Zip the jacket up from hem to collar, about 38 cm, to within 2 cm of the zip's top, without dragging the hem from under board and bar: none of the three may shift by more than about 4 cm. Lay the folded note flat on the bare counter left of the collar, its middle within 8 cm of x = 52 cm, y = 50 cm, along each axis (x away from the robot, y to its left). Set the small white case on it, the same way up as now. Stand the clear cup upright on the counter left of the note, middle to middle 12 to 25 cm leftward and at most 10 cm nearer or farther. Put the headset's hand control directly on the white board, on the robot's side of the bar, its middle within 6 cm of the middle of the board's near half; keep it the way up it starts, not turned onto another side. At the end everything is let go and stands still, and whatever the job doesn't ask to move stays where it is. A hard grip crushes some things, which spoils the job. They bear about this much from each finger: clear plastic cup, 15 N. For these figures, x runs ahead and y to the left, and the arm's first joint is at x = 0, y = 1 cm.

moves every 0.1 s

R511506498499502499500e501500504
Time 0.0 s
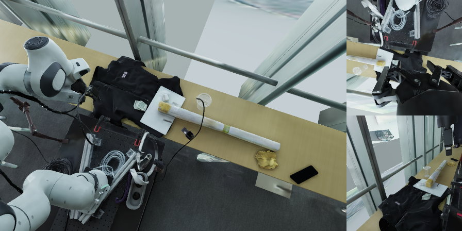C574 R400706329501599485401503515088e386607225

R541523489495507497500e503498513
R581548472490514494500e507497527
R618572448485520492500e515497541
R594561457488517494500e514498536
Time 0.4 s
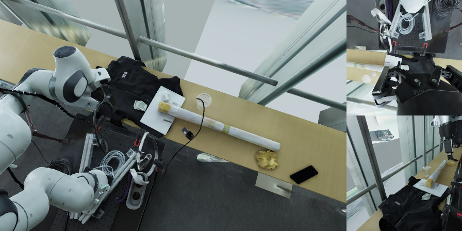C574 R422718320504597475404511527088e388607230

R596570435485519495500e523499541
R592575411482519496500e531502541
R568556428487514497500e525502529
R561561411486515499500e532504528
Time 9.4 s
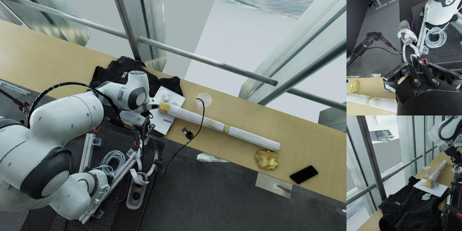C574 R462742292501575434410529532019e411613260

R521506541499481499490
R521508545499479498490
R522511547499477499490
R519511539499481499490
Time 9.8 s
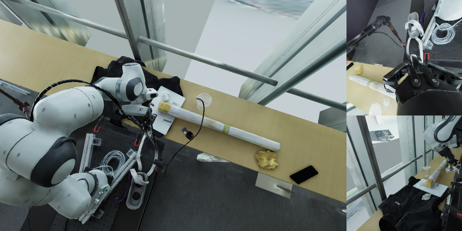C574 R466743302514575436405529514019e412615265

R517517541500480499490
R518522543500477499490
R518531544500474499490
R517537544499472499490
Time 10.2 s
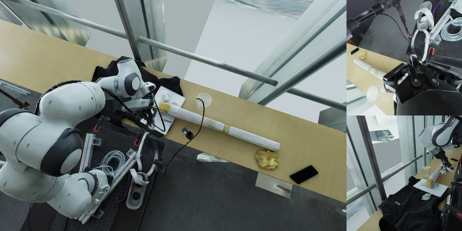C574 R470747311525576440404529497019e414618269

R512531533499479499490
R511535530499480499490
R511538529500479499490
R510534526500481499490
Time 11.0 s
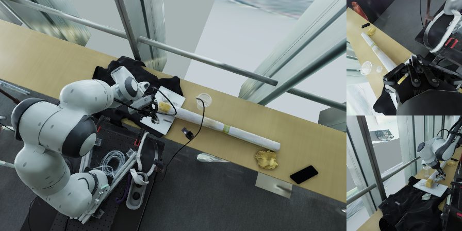C574 R474766324546575453413529461019e419626280

R508543527500478499490
R508538525501481499490
R506538522501483499490
R505539521501485499490
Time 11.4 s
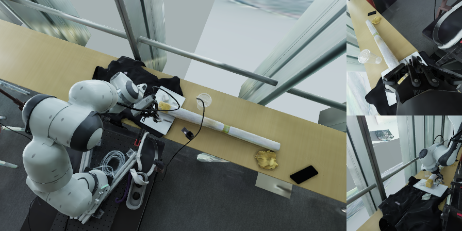C574 R476777328554575463422528444019e421631285

R504538518501489498490
R503539515502494498490
R502536513502497498490
R502534513502498498490
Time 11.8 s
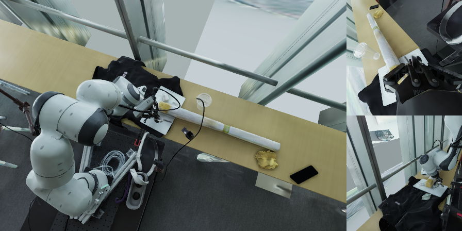C574 R476785330556575465425528439019e423637289

R502529512502498498490
R502526512503498498490
R502519511503498498490
R501514510503498498490
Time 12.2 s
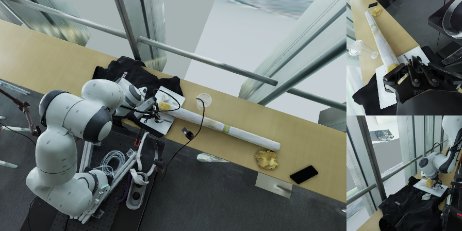C574 R476790330556575465425528439019e424640292

R501510509502498499490
R501508509502498499490
R500508509502498499525
R500508508502498499525
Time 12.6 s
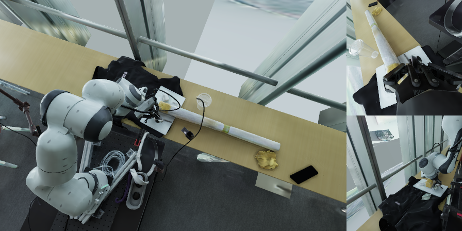C574 R477791331556575466426528439023e424641292

R500508507502498499525
R499507504501499499516
R499505502501499499507
R500503500
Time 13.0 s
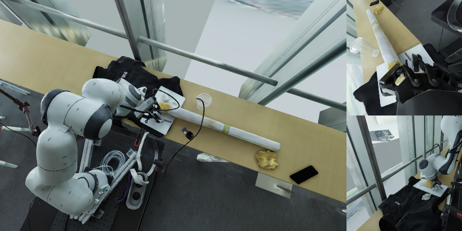C574 R476792333558575468427530438044e423642294

hold
hold
hold
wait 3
R486484508
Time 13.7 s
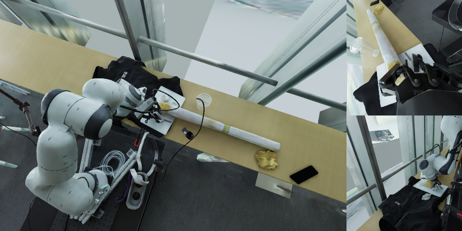C574 R477793333558575468427530438044e423643294

R473470516
R467468520500497505526
R466469518499493510526
R470477512497489515523
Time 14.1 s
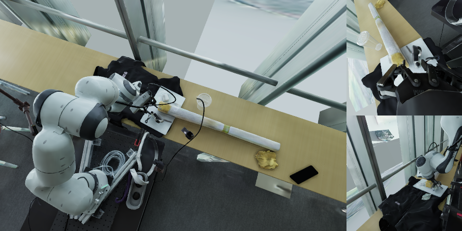C574 R470788341557578473429530437057e421639293

R474486507497487518513
R475493507497486521500
R476497507498485522500
R475499509498485522500
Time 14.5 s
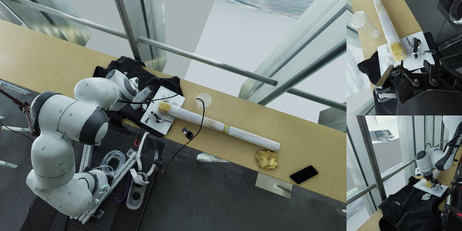C574 R462786347545587480435517426070e423636288

R474499511499484522500
R473499512499484522500
R473500512499484521500
R473504511499484521518
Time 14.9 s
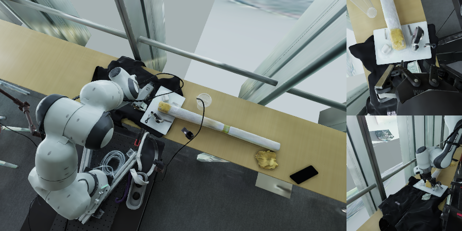C574 R456786352529595486445505417072e428636285

R473508511499483522518
R474513509499484521515
R477515509500486520505
R481515509500488517500
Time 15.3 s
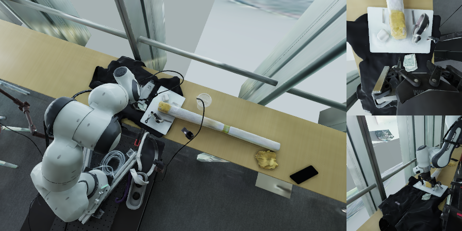C574 R450789354514598489457496410088e433638283

R484513509501490515500
R486511508501491513500
R487509507501492512500
R488508506500493511500
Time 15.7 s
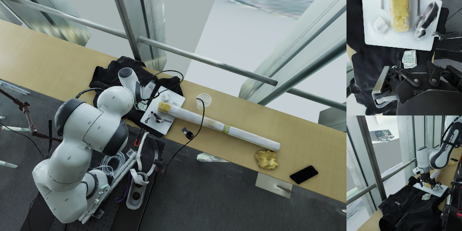C574 R447792356505599490465492407088e438641283

R488508506500493510500
R489507506500494510500
R491505505500495508500
R493503503500497506500
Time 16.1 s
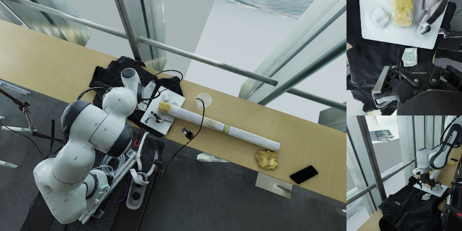C574 R445794357500600491469491405088e441644282

R495501502499498505500
R495500502499498504500
R495499502499498504500
R495499501499498504500
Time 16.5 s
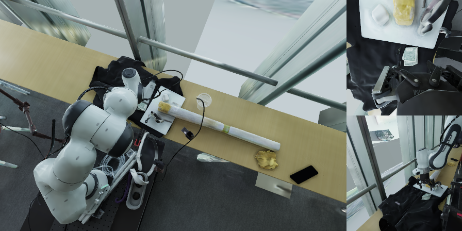C574 R444794357499600491470491405088e441644282

R496499500499498503500
R498500498
hold
hold
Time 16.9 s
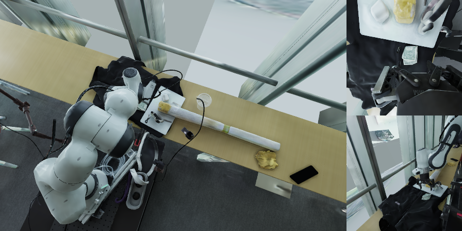C574 R444794357496599491472490405088e442645282

hold
hold
hold
R495508502497500500490
R490516504494499500490
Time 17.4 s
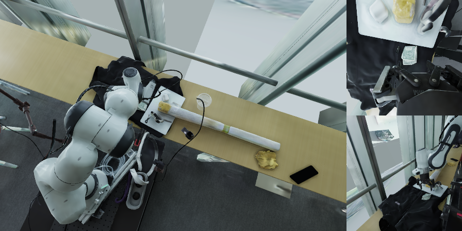C574 R443795357496599489472488405082e442646283

R484524507492498501493
R481530510491498501500
R484532509493498501500
R489532507494498500500
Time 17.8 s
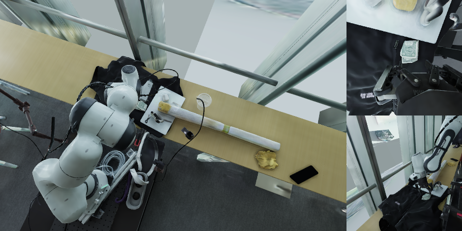C574 R438800358494598481475480405079e442652287

R497530503497499499500
R502528500
R504523499
R505519500
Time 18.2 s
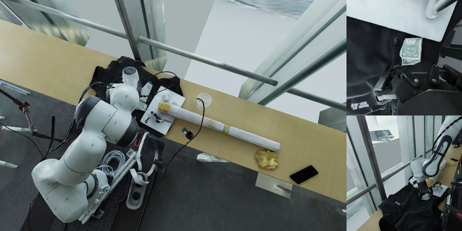C574 R435809357492597477475476406079e442658291

R505513502501499497500
R505508504501499497500
R505505504502499496500
R505504504502499496500
